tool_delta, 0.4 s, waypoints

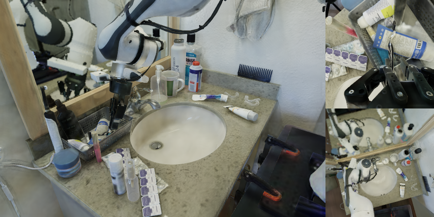R -180 450 650, -22 90 -38, -43 26 87, 28. Camera 503, 0 51 86, 100 1 0

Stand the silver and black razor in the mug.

R502500517499500499501
